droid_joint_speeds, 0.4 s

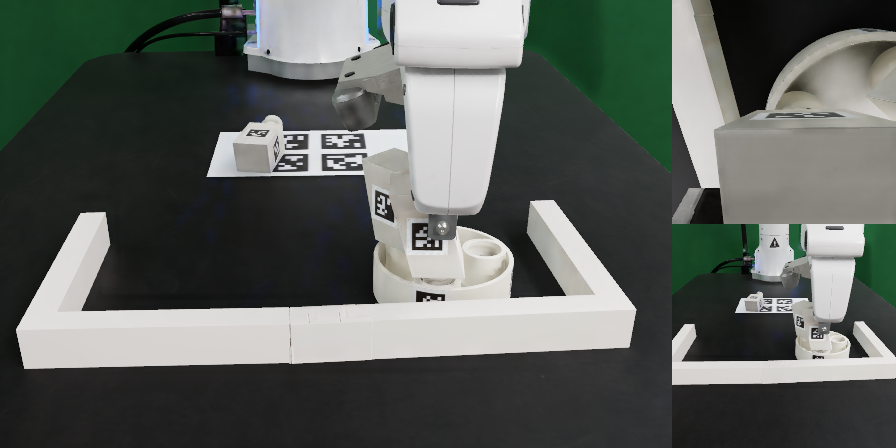R joints 7 36 -3 -109 4 146 -33, 624 41 87, 0 0 -100, -98 20 0, 34. Camera 1094 -73 305, -89 8 -44, 10 100 -1

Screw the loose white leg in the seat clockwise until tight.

[0.38, 0.05, -0.40, 0.02, 0.45, -0.03, 1.83, 1.00]
